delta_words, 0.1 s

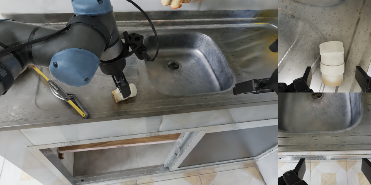R 341 411 337, -10 87 48, 99 3 15, 87. L -24 499 399, 19 98 9, 44 0 -90, 71. Camera 663, 6 79 61, 100 -7 0

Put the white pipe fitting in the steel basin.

L right 3 down 16 away 1 tipaway 0 open 1
